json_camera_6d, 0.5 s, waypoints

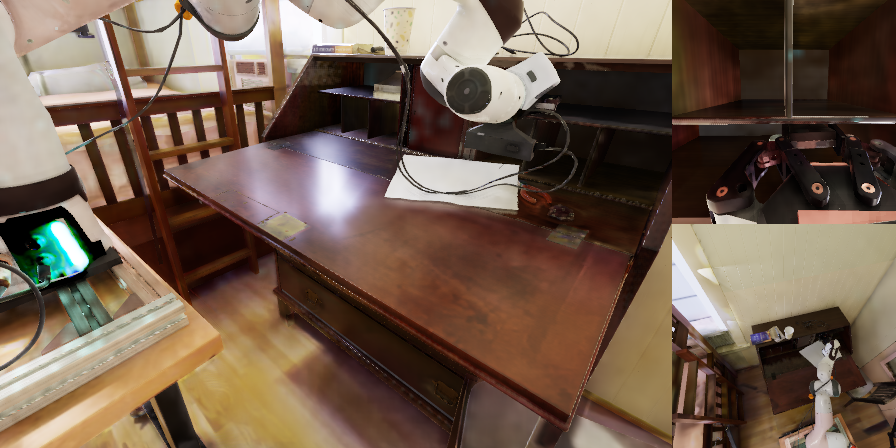R 443 -267 745, 70 -17 69, -70 -34 63, 50. Camera 281, -1 -88 -48
{"arm": {"position": [0.443, -0.267, 0.745], "rotation": [-0.127, 0.925, 0.357, -0.702, -0.339, 0.627], "gripper": 0.050}}

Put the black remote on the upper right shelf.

{"arm": {"position": [0.442, -0.269, 0.744], "rotation": [-0.129, 0.925, 0.356, -0.702, -0.339, 0.626], "gripper": 0.018}}
